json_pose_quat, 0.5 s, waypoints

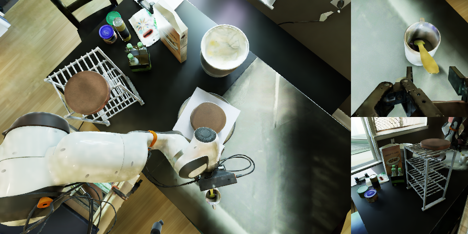R 327 -594 162, -43 -47 -77, -74 68 0, 55. Camera 430 -375 968, 7 9 -99, 54 -84 -4
{"arm": {"position": [0.327, -0.594, 0.162], "rotation": [0.311, 0.378, -0.861, 0.137], "gripper": 0.055}}

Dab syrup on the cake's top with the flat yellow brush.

{"arm": {"position": [0.313, -0.609, 0.156], "rotation": [0.318, 0.382, -0.857, 0.139]}}
